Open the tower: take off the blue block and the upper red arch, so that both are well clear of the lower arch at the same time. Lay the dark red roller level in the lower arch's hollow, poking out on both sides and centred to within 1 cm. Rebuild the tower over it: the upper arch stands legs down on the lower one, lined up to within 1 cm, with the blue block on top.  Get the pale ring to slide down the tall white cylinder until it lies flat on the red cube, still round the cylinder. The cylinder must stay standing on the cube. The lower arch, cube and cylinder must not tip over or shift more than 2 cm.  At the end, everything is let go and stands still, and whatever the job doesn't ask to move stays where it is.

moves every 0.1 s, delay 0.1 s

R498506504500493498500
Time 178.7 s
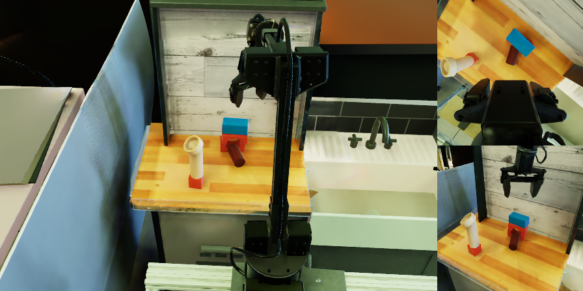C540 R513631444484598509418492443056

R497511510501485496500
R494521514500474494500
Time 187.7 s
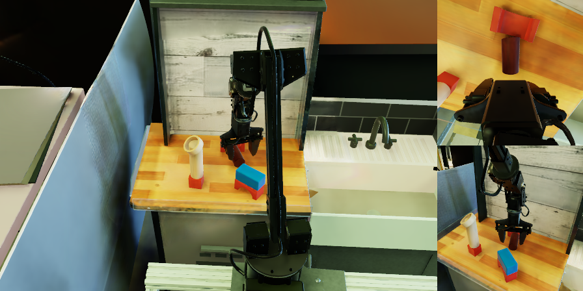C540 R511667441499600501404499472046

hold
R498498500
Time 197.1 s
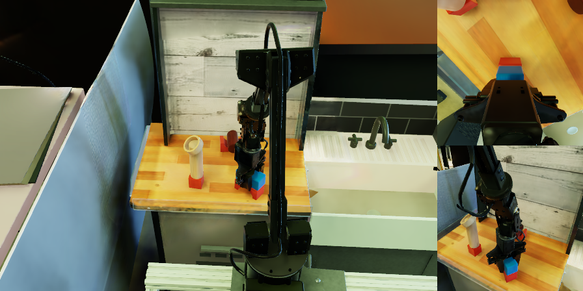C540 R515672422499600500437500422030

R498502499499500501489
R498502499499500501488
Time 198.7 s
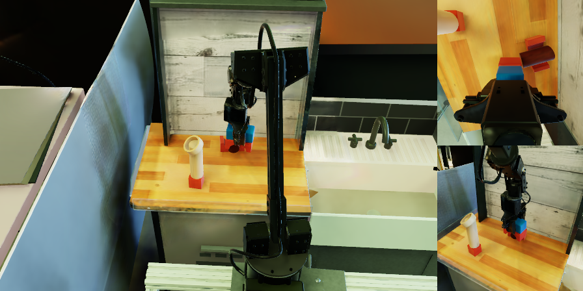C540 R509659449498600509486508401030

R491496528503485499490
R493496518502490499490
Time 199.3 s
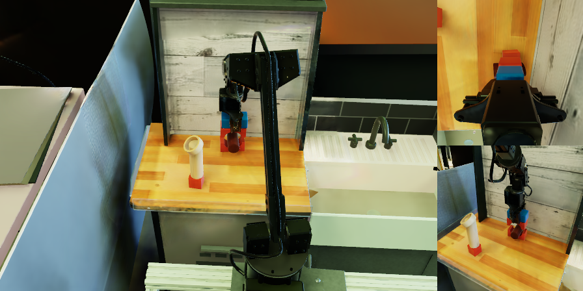C540 R507659457498599511502511401030

R498494501
R499493501
R499496501
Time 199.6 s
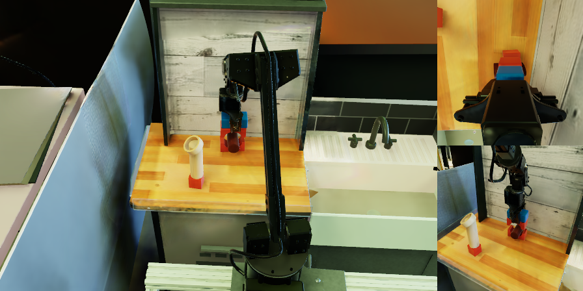C540 R507659457498599510502511401030

R499497500
R500497501
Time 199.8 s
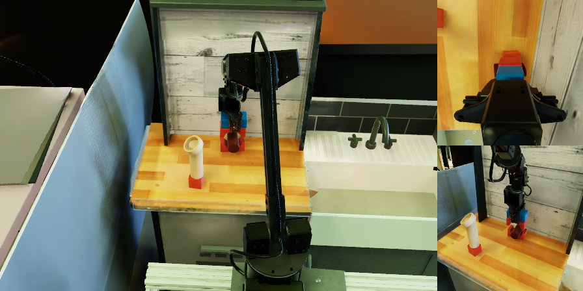C540 R507659457498599510502510401030

R500498501
hold
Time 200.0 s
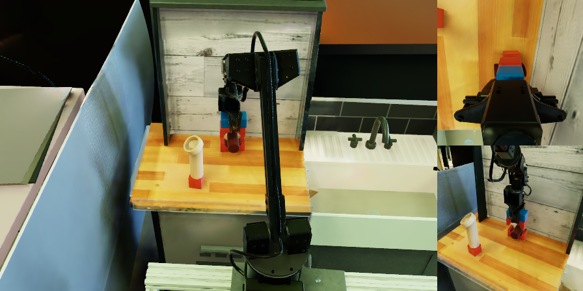C540 R507659457498599510502510401030

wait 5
R500509501
R501517502501499500490
R502519501
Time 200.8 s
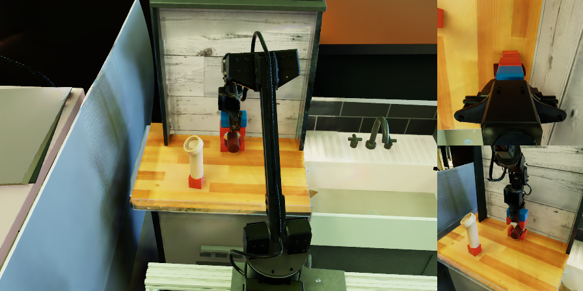C540 R507659457498599512503512401030

R502518499
R502515499
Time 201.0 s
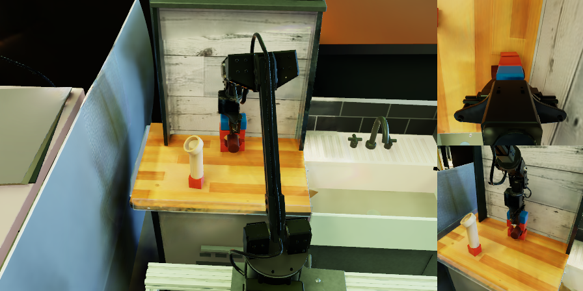C540 R507662458498599512504512401030

R502512499
R502508499500500500518
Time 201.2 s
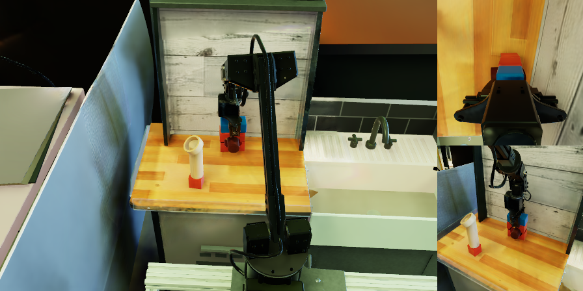C540 R507664458498599512504512401030

R502506499500500500518
R502505499499500500513
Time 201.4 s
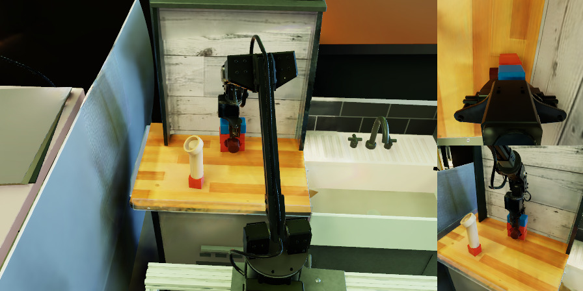C540 R507664458498599512505513401043

R502505498
R502505498
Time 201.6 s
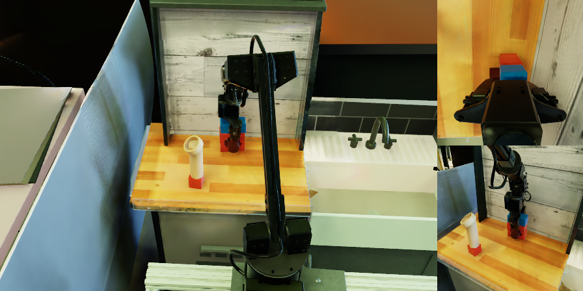C540 R507664458498599512505513401045

R502504498
R501503499
R501503499
R501502499
hold
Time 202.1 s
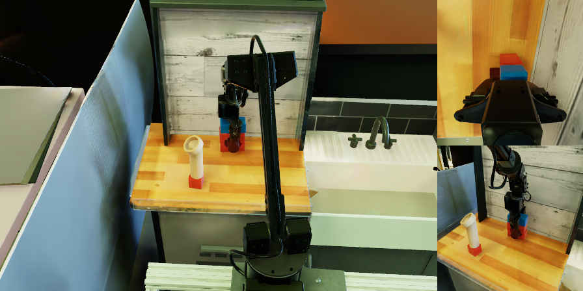C540 R507664458498599512505512401045

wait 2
R500489500502500500500
R500478499504500500500
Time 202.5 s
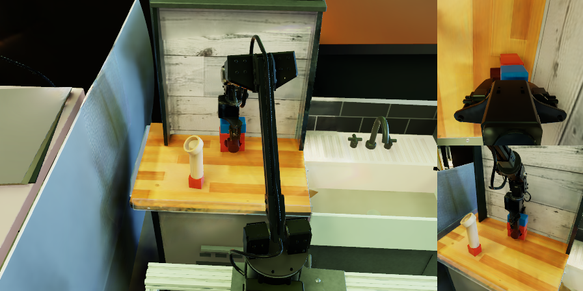C540 R507664457498599512505512401045

R499461497508501502500
R497448496511501504500
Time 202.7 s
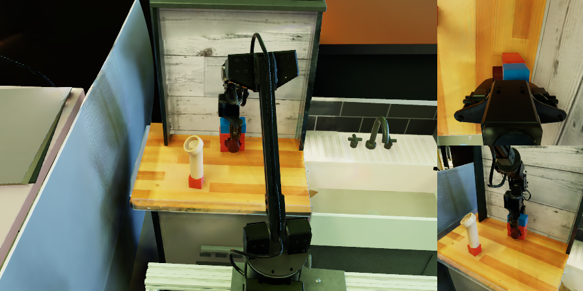C540 R507659456497599515505515401045

R490444484511499509511
R484447471509497512511
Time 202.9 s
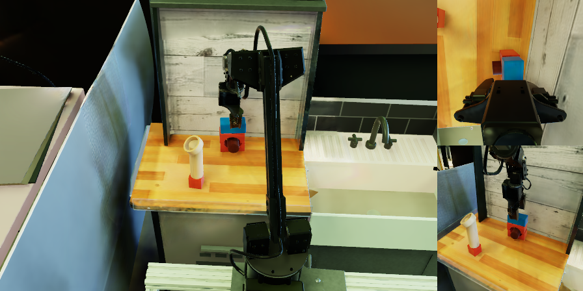C540 R506651455494598521504521402047

R482453463508496514507
R479457460508495516500
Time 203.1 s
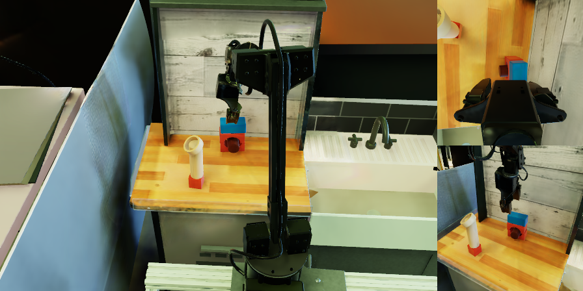C540 R503642448484596525504526404054

R477473454505495516500
R476486451502495516500
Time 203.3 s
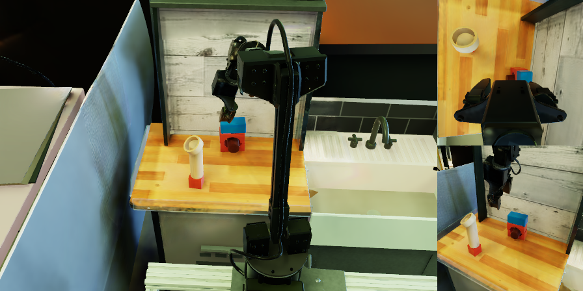C540 R499635440472592528504530405054

R478499459498495512500
R480505469497495509500
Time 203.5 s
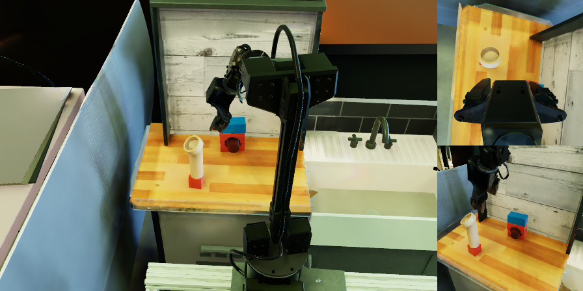C540 R493634428460588526504530405054

R484510486496496505500
R488512497496497501500
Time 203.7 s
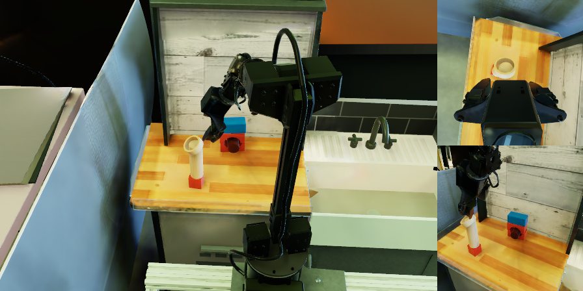C540 R491636425456587523505528404054

R493507502
R496503501
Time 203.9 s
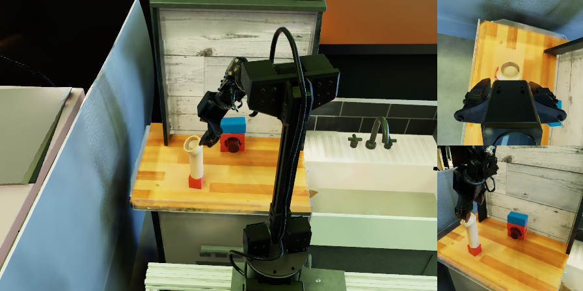C540 R489639424456588519507525403054

R497498501
R497498501
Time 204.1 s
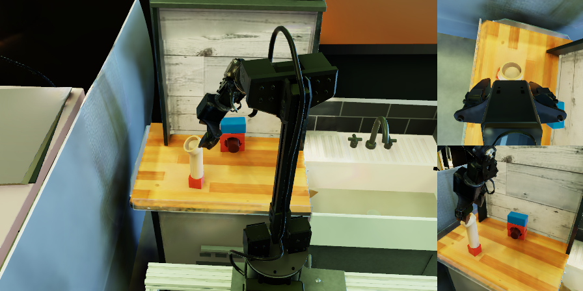C540 R489639424456588519507525403054

R497498501
R498497501
R498498501
hold
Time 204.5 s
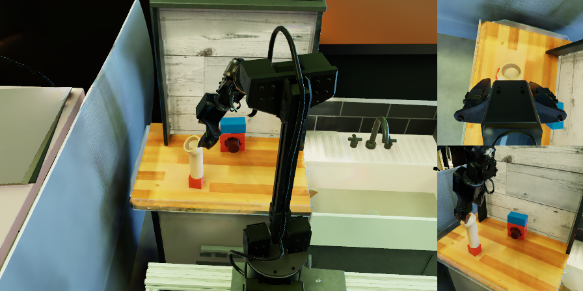C540 R489638424456587519507525403054

hold
hold
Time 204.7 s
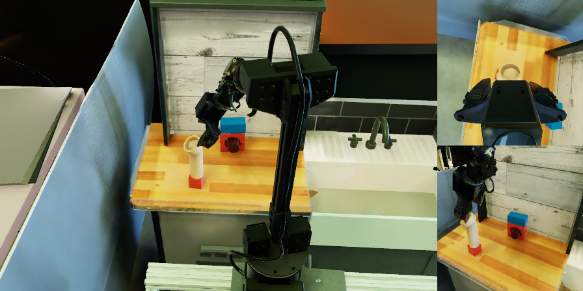C540 R489638424455587520507525403054

hold
R496509501
R493517502499500500500
R490525502
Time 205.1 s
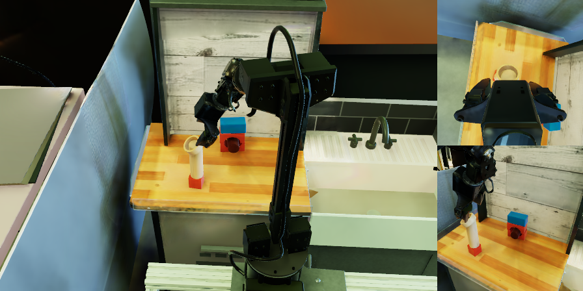C540 R488639425455587521506527404054

R489528502
R491522501
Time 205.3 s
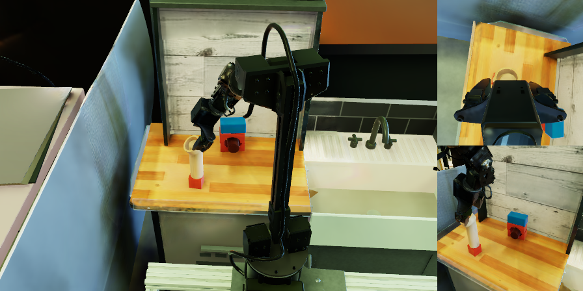C540 R486644427455587521506527404054

R494516500
R497508500
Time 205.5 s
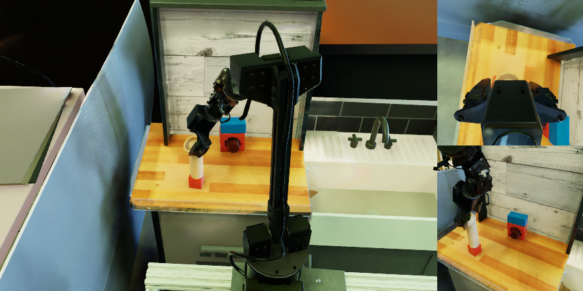C540 R484648427455587520507526404054

R499504499
hold
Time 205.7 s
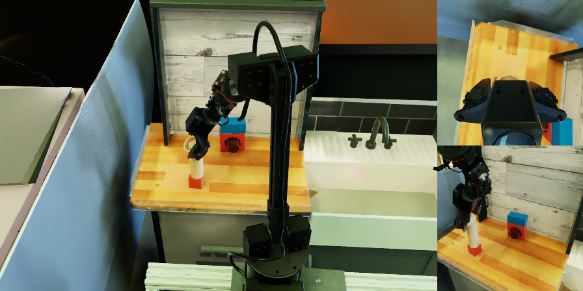C540 R483649427455587519507525403054

R500502499
R501502499
R501502499
hold
R501501499500499499479
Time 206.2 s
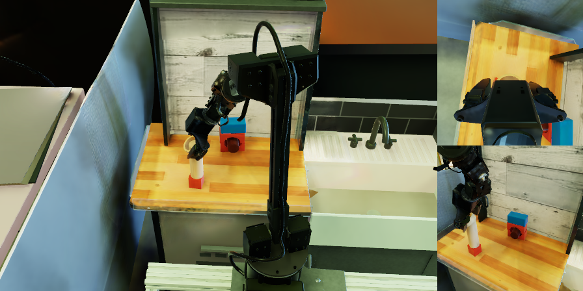C540 R483649427455587519507525403054

R500500500500500500479
R500501500500500500487
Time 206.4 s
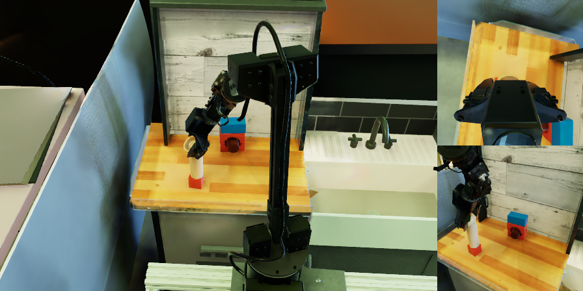C540 R483649427455587519507525403044

R500500500500500500494
R500500500500500500494
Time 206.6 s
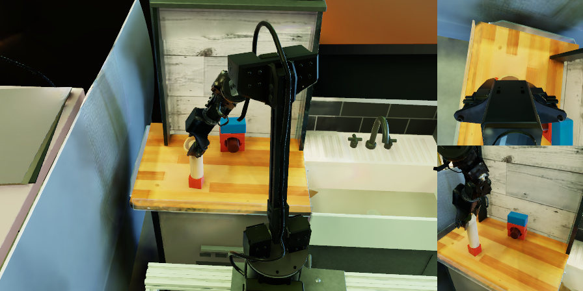C540 R483649427455587519507525403040

R500500500500500500494
R502498501497500506504
R504495501493500513500
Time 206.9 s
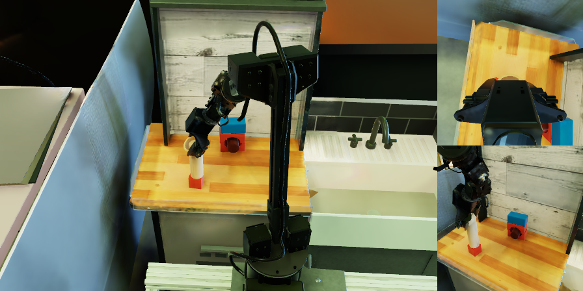C540 R482649427452586518508525404040

R506495502489501519500
R509496505488503521500
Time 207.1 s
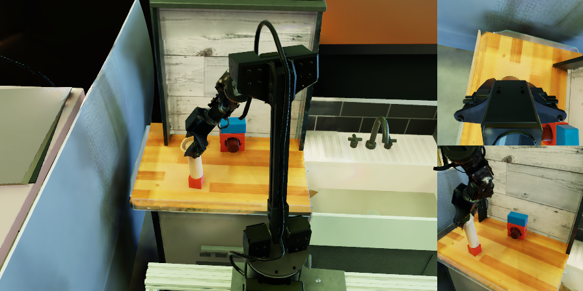C540 R482648426444582512507520402040

R509500504488503521500
R508504504488502521500
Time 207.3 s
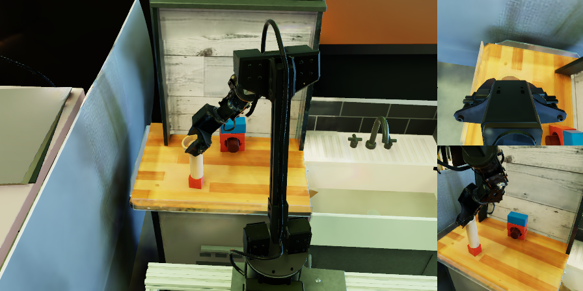C540 R483647426432573506505512401040

R507508503490502517500
R507512503492503513500
